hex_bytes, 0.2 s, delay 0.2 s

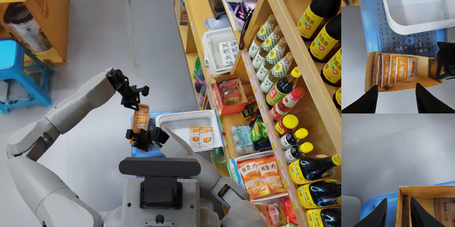R -209 1227 396, -69 72 7, 13 3 99, 27. L -182 1097 550, 37 91 -20, -7 -19 -98, 46. Camera 1287, -1 91 42, 100 2 0

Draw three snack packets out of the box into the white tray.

800800800800800800B057ED7F680E7F37FD7FD7D6
